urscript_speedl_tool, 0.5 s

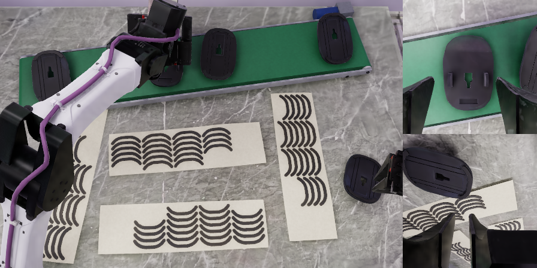R 366 741 214, 6 100 -5, -32 -3 -95, 19. L -70 759 531, 1 66 75, 100 1 -2, 78. Camera 863, 2 92 39, 100 -2 0

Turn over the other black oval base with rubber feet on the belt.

speedl(in_tool([-0.005, 0.003, 0.000, 0.33, 0.30, -0.59]), a=5) # right
rq_move(76) # right
speedl(in_tool([0.001, 0.000, -0.001, 0.00, 0.00, 0.00]), a=5) # left
rq_move(21) # left
